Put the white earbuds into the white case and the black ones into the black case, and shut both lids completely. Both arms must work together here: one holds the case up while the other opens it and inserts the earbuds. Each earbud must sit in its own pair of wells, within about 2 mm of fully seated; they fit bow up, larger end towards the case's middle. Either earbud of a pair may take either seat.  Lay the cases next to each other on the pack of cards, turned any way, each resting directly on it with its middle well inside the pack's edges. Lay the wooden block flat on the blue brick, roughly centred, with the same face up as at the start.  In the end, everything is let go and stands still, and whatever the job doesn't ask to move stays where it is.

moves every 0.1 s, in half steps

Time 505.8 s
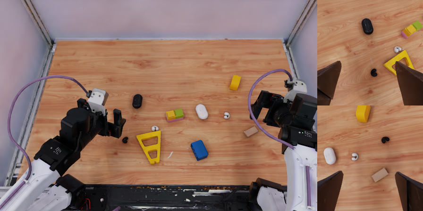C559 R592694363497555583596524488092 L461688358537538585592493463091

R485484512501492498500 L503486502493498496500
R473470523501486498500 L506474506487494494500
R435460548503468495490 L515462514470486483500
R410450573508456491490 L524448525460476474500
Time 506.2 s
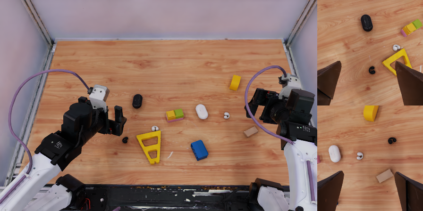C559 R585693366489557581597524497086 L462687359535545582593488466091

R376456584514444490483 L532454535443464463500
R361466589518440488490 L535472537432456458500
R348472583522440488485 L536492540424446455500
R343472579525442490491 L536504540421440453500
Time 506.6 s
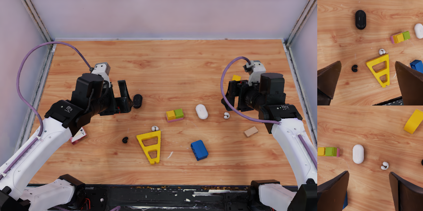C559 R562693376465558573594522528068 L468684368528565571594467494091

R338472566529444492487 L535510542421434456500
R334474557529446495492 L534516546422428459500
R331480540530448498488 L529528550422422461495
R328486529529448500493 L527540551422418466495
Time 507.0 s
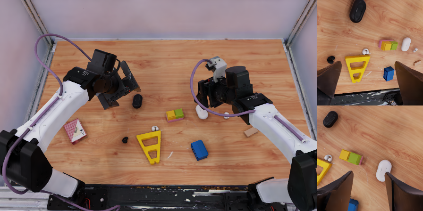C559 R536697381446556562582518555054 L473688378520584551582457538088

R329492513529450502489 L520552554421412470495
R326494504529450502493 L516560556422410473500
R328498489530452505488 L511576553425408480500
R327498480529454507493 L504588548424406484500
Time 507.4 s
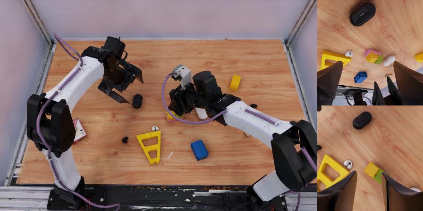C559 R510703377431554548564513576041 L476701390514596524553472580086

R333504467528454509494 L501592539433414490500
R336508458527456510500 L498592529441422492500
R345514449526458512500 L496574514457442496500
R348520439525458514500 L496556507469458496500
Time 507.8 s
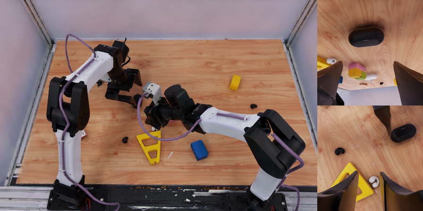C559 R487712367422552533544510589038 L476718396511599502522495598086

R365522440523464513500 L499524502482474498500
R377522444522466514500 L499502502489484498500
R405518462519476515500 L499490502495490497500
R428516479518482516500 L497486501497494498500
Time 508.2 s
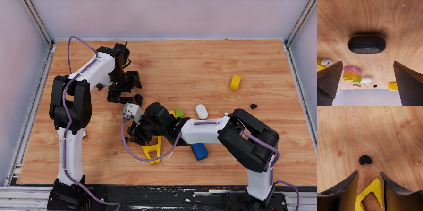C559 R472722355417551521529507596038 L476721396511599499515499599086

R451496499516490515500 L496488499497496498500
R466482509515494514500 L496488499
R475472510513496513500 L497490498
R477474509511498512500 L498492496
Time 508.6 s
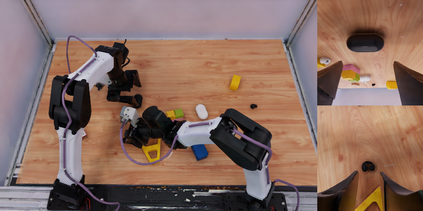C559 R468723355415548521527505596038 L476720397512599499513499599086

R481478507509498508500 L499496494
R484482506507498507500 L499498494
R487486506507498504500
R490488505505498503500
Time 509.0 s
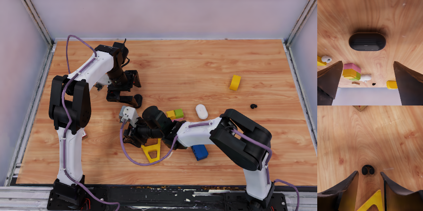C559 R467721355414545521526503597038 L476720396512599498513501599086

R492492505
R493494503
R497498501
hold
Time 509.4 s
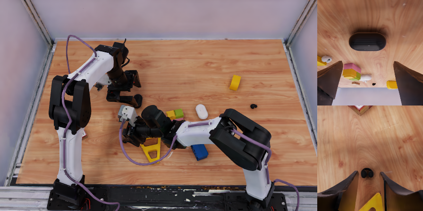C559 R466720356413544522525502597038 L476720396512599498513501599086

hold
hold
R494514498498500499505 L498506499498500492500
R486526496498498499505 L496512499498500482500
R486538496498498499505 L494516498497500472500
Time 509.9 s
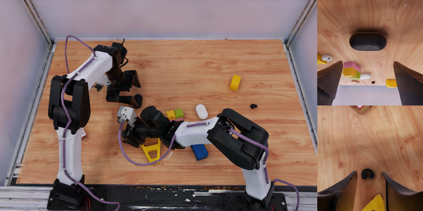C559 R465723356413545521524502597042 L475720396516599496511502599086

R491540496 L495520497497502467500
R496536499 L503512499500504474500
R498532503 L512502503505506482500
R499522502 L515510503506508487500
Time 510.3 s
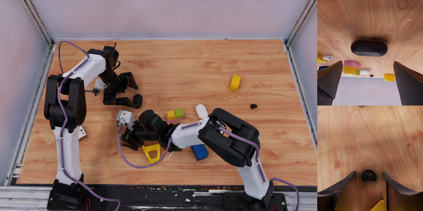C559 R464729355413545520524502597043 L473722396526596494509504600086

R503514499 L514522500504508493500
R506506499 L511532498503506495500
R507506497 L507536497502506497500
R508508495 L508538495502506497500
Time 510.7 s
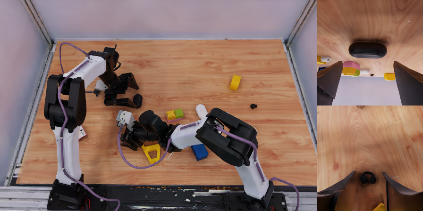C559 R463729356413544521524502597043 L474724396527596495510502599086

R509508497 L508534495501506498500
R509510497 L507532497
R510510495 L507532497
R508508495 L506534494
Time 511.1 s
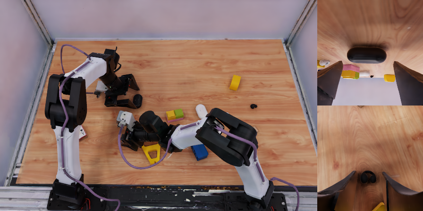C559 R463729356413544521524502597043 L474726397528596496510501599086

R507506497 L507536493
R506504499 L506530494
R504504498 L506524494
R504504498 L506520494
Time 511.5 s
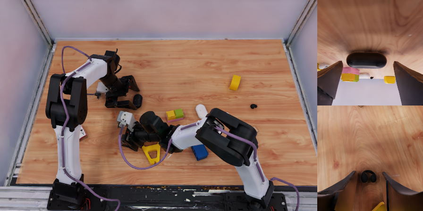C559 R463729356412544521524502597043 L474728397528596496510502599086

R504504498 L507518493
R504504498 L505516492
R504504498 L505516492
R504504498 L504516493
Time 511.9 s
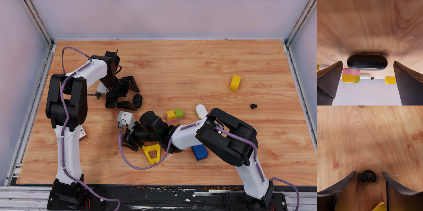C559 R463729356412544521524502597043 L474730396528596495511501599086

R504504498 L505510496
R504504498 L504504498
R504504498
R504504498
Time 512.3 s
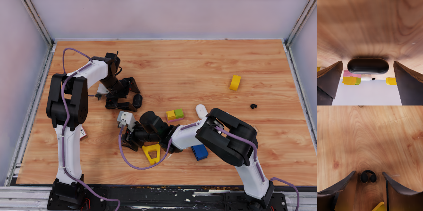C559 R463729356412544521524502597043 L474731396528596495512502599086

R504504498
R504504498
R504504498498500499460 L500498500500500500460
R504504498498500499460 L500498500500500500460
R502504497498500499469 L500498500500500500460
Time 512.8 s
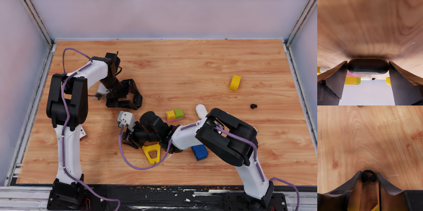C559 R464729356412543521524501597026 L474731396528596495512502599068

R502504497498500499476 L500498500500500500460
R502504497498500499476 L500498500500500500460
R502504497498500499476 L500498500500500500460
R502504497
